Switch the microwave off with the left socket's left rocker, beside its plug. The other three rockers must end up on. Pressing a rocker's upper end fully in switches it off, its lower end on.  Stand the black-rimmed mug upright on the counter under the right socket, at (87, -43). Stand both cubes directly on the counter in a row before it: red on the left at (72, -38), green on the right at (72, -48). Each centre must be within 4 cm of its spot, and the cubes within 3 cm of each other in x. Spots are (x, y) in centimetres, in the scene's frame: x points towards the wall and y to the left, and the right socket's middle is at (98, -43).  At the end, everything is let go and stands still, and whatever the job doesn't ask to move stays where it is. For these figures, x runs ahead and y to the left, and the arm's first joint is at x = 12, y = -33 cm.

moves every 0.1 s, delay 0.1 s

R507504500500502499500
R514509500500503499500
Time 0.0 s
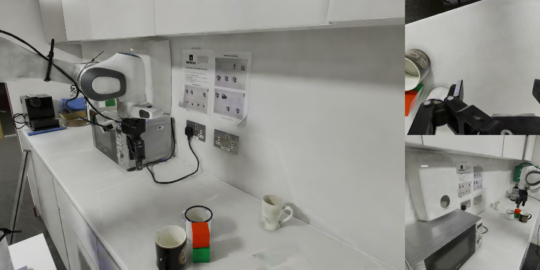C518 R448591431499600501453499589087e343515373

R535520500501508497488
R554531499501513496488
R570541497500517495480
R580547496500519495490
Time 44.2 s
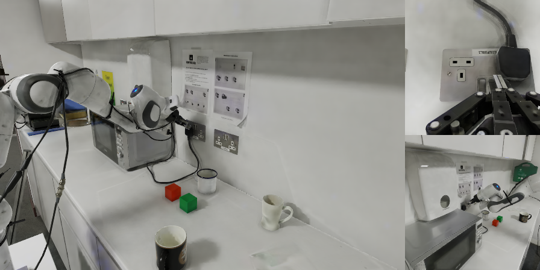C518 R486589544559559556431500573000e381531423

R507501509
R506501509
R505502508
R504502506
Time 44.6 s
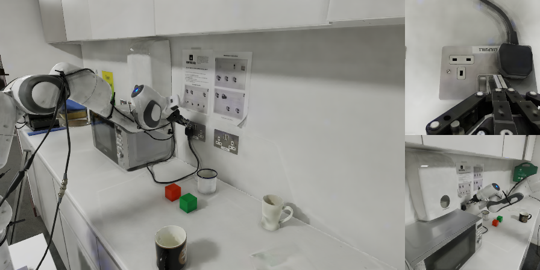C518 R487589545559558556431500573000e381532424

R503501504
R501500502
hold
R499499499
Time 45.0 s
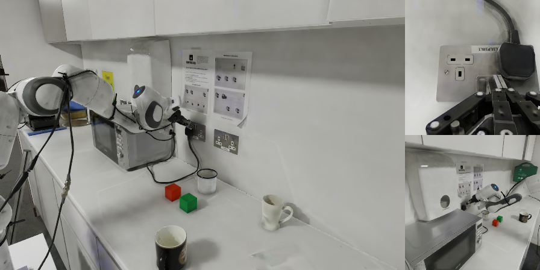C518 R488590547560558556432500573000e382533425

R498499499
R498500499
R498500499
R498500499
R498500499
R498500499
R498500499
R499499500
R500498502
R501498503
R502498504
R503498504
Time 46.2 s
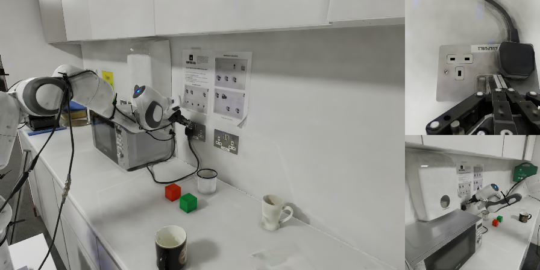C518 R488589547559558556432499573000e382533425

R504499505
R505500505
R506501505
R507502506
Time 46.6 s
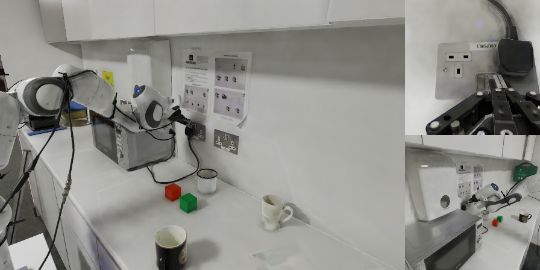C518 R488588547559557556432498573000e382533425

R507502506
R506502506
R506502505
R505502505
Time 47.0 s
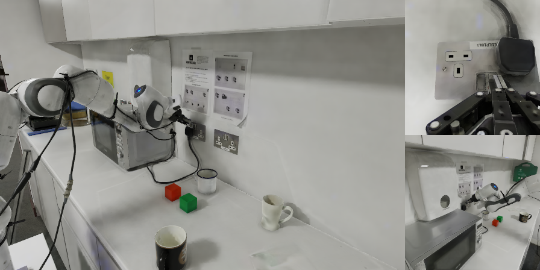C518 R489588548559557556432498573000e383534426

R504502504
R504502504
R503501503
R502500502
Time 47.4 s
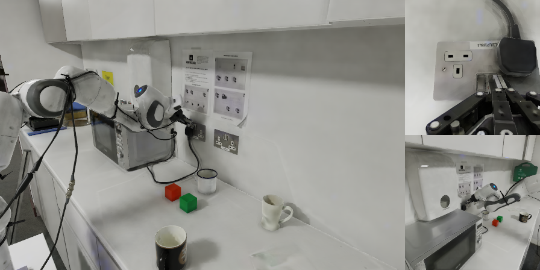C518 R490589549559558556432499573000e383535426

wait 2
R496500496
R491500491
R490503483
R490507476
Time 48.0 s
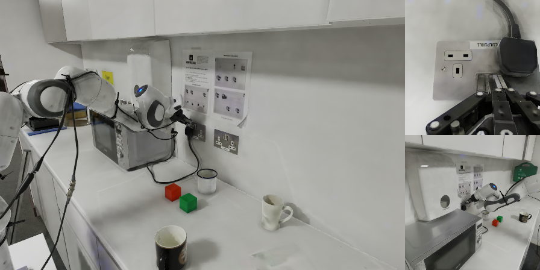C518 R490589549559558556431500573000e384535427

R495509475
R499509476
R500506481
R500502487
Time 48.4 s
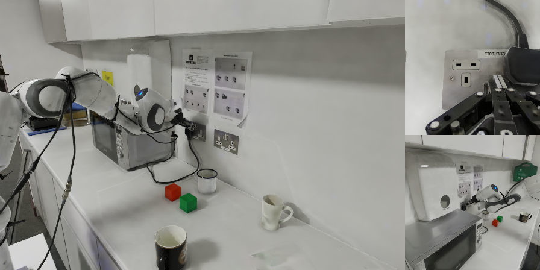C518 R491592545559558555432500573000e384534426

R498500493
R497499497
R497499500
R498498501
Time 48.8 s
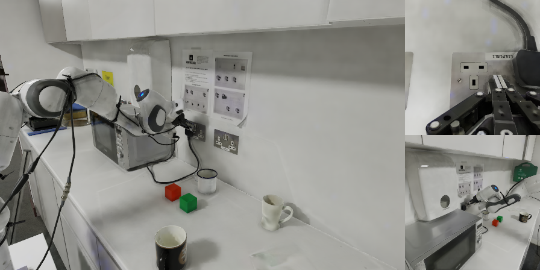C518 R493593544560559555432500573000e385534425

R500498501
R501498502
R501499502
R501500502
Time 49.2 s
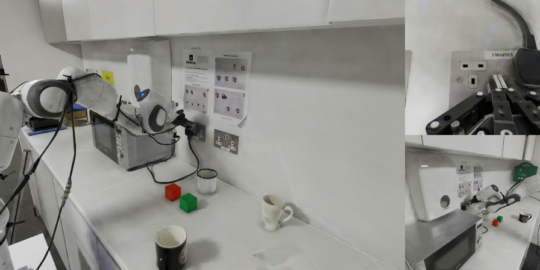C518 R493592544559558555432500573000e385535425

R501500502
R501500502
R502500503
R501500502
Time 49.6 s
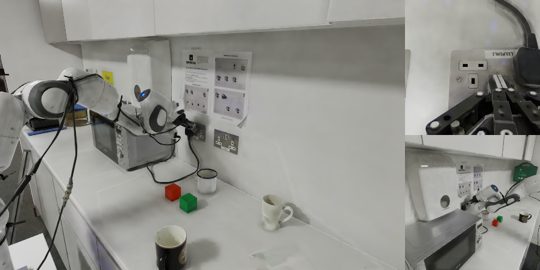C518 R494593545559558556432500573000e386535426

R501499502
R501499502
R501499502
R501499502
R501499502
R501499502
R501499502
R501499502
R501499502
R501499502
R501499502
R501499502
R495499496
R489499491
R485499478
R480499465
R497499449
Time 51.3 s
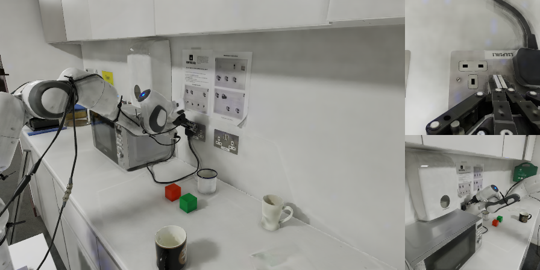C518 R493593544559558556431500573000e386535425

R514499437
R533498427
R544498423
R548498424
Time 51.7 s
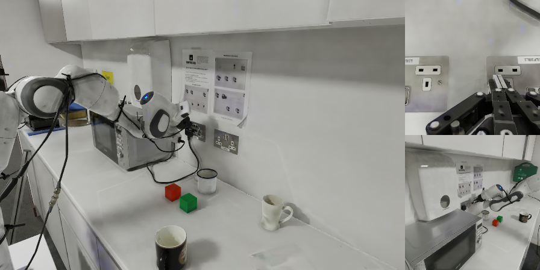C518 R502593529559559555432500573000e389531417

R547498428
R541499443
R537502458
R526505484
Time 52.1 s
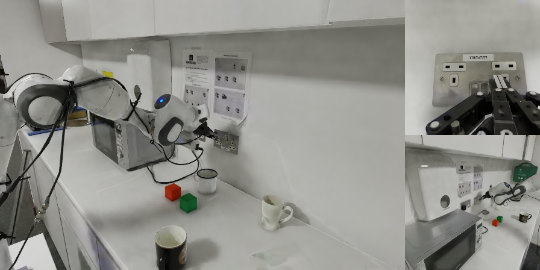C518 R520591507560558555433500574000e398531404

R520506504
R509505514
R502504514
R498503510
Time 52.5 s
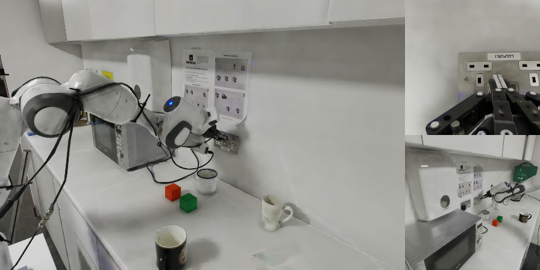C518 R527592504560558556432499573000e403534401

R496502506
R495502504
R494502504
R495503503
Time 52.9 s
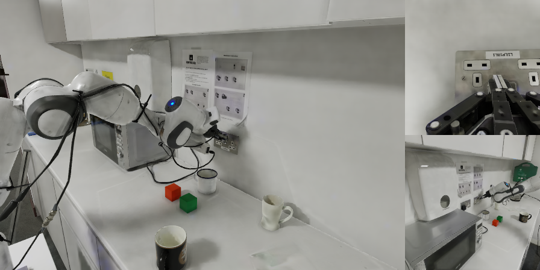C518 R528592505559557556432499573000e404535401

R496502501
R498502498
R500502496
R500501496
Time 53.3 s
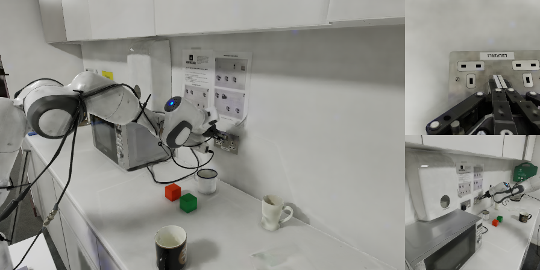C518 R527593506559558557431499572000e404535402

R499500497
R498500498
R498500499
R498499499
R498499499
R498499499
R498499499
R500499500
R501499501
R503500502
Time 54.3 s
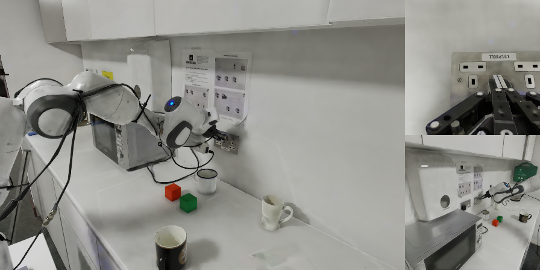C518 R527593506559558556431500573000e404535402

R504500503
R505500504
R505499505
R506499506
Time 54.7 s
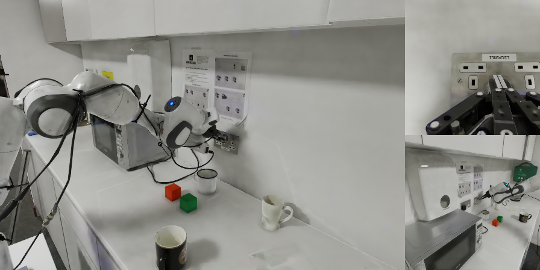C518 R527593506559558556431500573000e404535402

R507498506
R508498507
R509499507
R509499507
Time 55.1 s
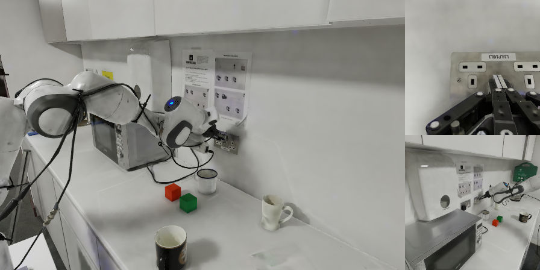C518 R527593506559558556432500573000e404535403

R509500506
R508501506
R508501506
R508501506
R508501506
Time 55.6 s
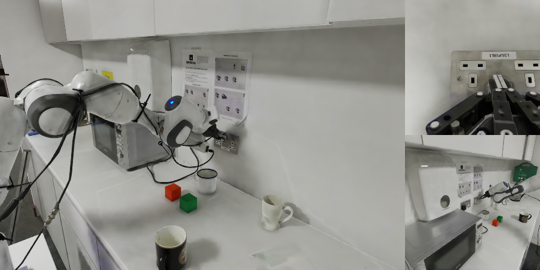C518 R527593506559558555432500573000e404535403

R508501506
R506502505
R504501503
R502501502
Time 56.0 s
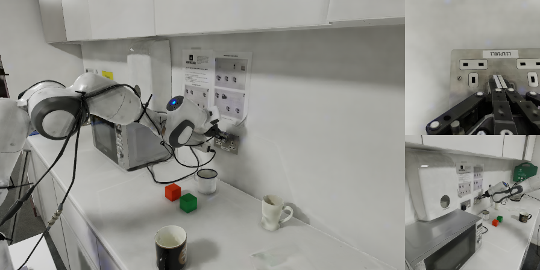C518 R529593507559558556432500573000e405536404

R501500502
R501500502
R501500502
R501500502
R501500502
R501500502
R501500502
R501500502
R501500502
R497500497
R492500493
R479498489501500499514
R467496485501500499506
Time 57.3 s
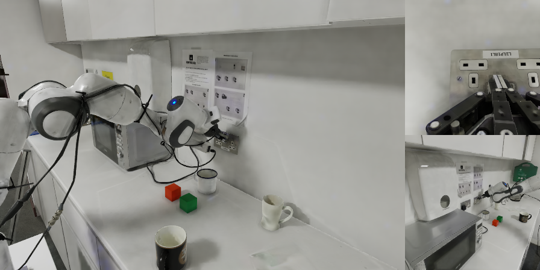C518 R529593508559558556432500573001e405536404

R452489497500500499528
R440482509500500500519
R431474524499500500540
R427470531499501499540
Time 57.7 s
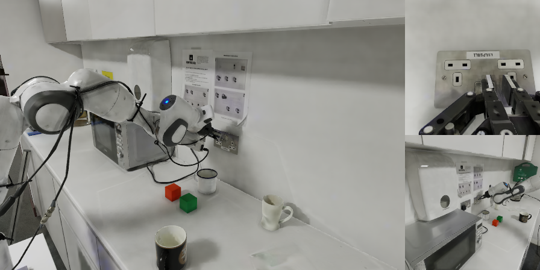C518 R520591511559557557431499572022e400533404

R430472529499501499540
R436475524499502500540
R452483511499502501540
R466489502499502501534
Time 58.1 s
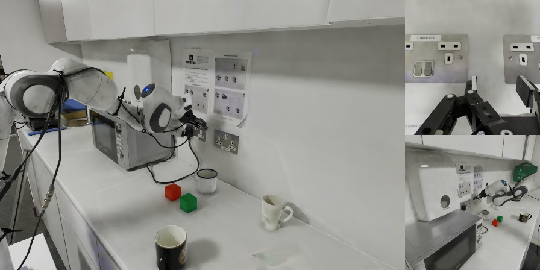C518 R501582526559556557430500572057e388528410

R480495492499502501525
R489500487499502501517
R492502486499501501508
R492503486
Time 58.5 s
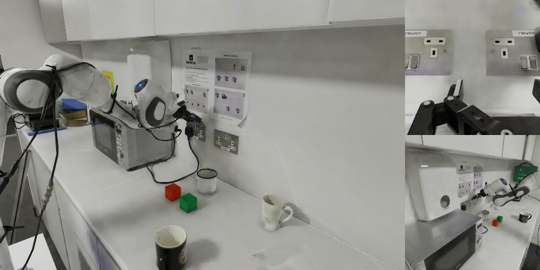C518 R496579528560556557431501573087e384526411

R491502488
R491502488
R491501489
R493501491
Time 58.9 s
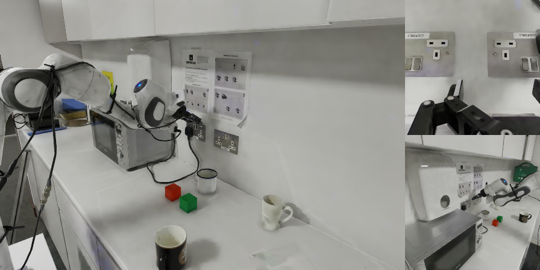C518 R495580527560557556432501573087e383525410

R496501494
R499501497
hold
R502501502
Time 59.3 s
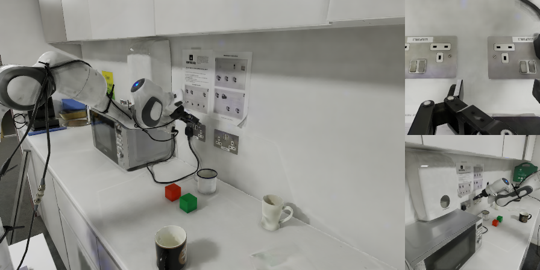C518 R494580524560557556432501573087e381524408

R502500503
R501500504
R501500504
R501500504
R502500504
R502500503
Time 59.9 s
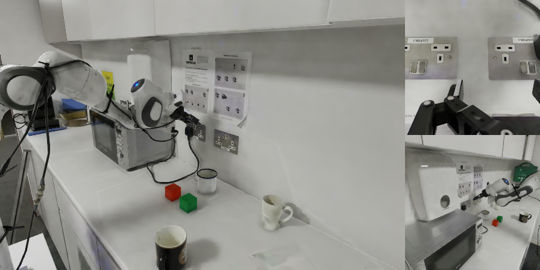C518 R493580524560558556432501573087e381524408

R503500503
R503500503
R503500503
R502499503
R502499502
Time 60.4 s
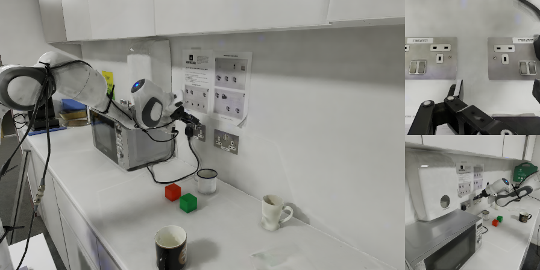C518 R494580525560558556432501573087e382524409

R501499502
hold
hold
hold
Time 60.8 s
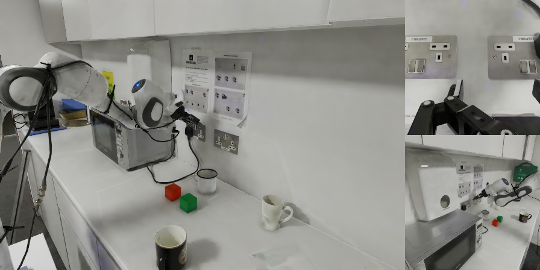C518 R494580525560557556431501573087e382524409

hold
hold
hold
hold
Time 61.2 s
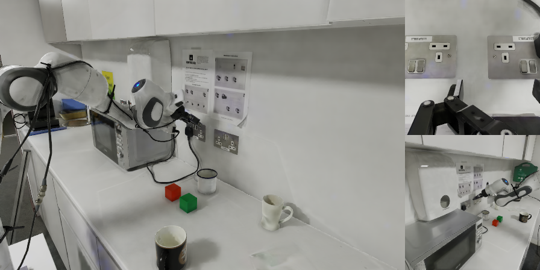C518 R494580525560557556431501573087e382524409

done
